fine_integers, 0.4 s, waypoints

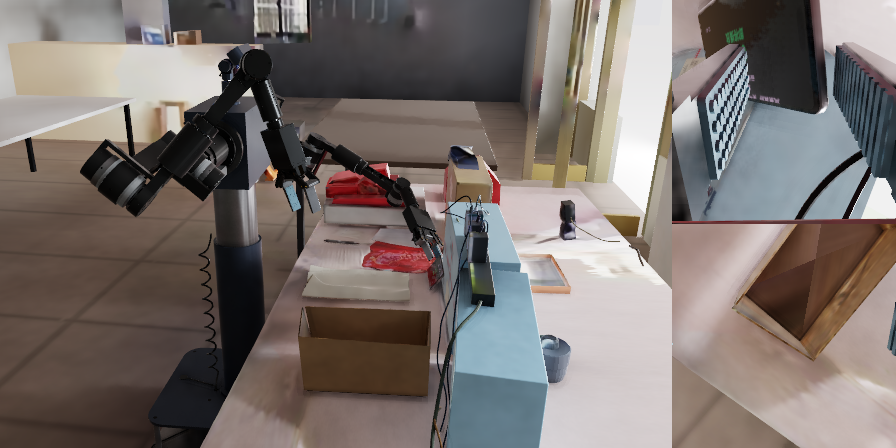R 310 -492 389, 32 -2 -95, 62 -75 23, 84. L 650 61 52, 33 -82 -47, 74 54 -41, 37. Camera 522 -1835 852, -10 93 -34, 99 11 0
30961,-49245,38940,27787,10473,4503,8396,65049,6142,5247,7703,20926,-9858,3715

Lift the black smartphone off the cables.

30975,-49239,38945,27783,10473,4502,8396,65835,4708,4385,7707,20933,-9885,3932
